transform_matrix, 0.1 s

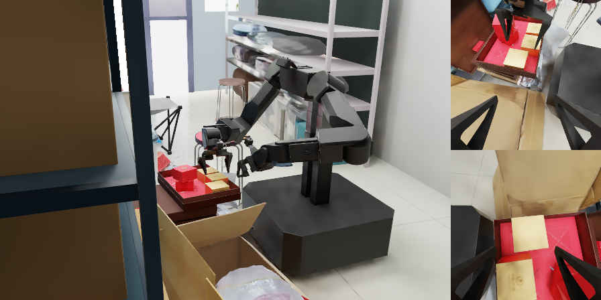R 441 74 109, 6 59 -80, 100 -3 5, 99. L 367 246 164, 24 -65 -72, -94 -33 -2, 99. Camera 989 1685 829, -32 -88 -34, -94 34 0
right matrix: -0.003 0.998 0.058 0.441 0.804 -0.032 0.594 0.074 0.595 0.048 -0.803 0.109; gripper: 0.099
left matrix: 0.223 -0.944 0.242 0.367 -0.685 -0.329 -0.650 0.246 0.694 -0.020 -0.720 0.164; gripper: 0.099

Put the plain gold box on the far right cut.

right matrix: -0.048 0.999 0.002 0.449 0.815 0.038 0.578 0.097 0.578 0.029 -0.816 0.108
left matrix: 0.223 -0.943 0.246 0.366 -0.686 -0.331 -0.647 0.248 0.692 -0.025 -0.721 0.165; gripper: 0.100
